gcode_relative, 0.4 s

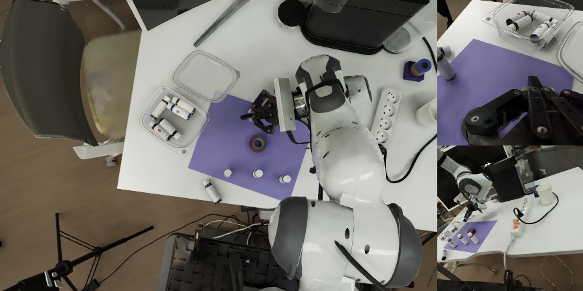R 530 157 77, -23 79 -56, 96 27 -2, 1. Camera 328 192 1159, 10 3 -99, 17 -99 -1

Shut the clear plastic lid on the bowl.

G91 G1 X22.7 Y21.8 Z-22.6 A-1.6 B-1.3 C-15.7 S0.0
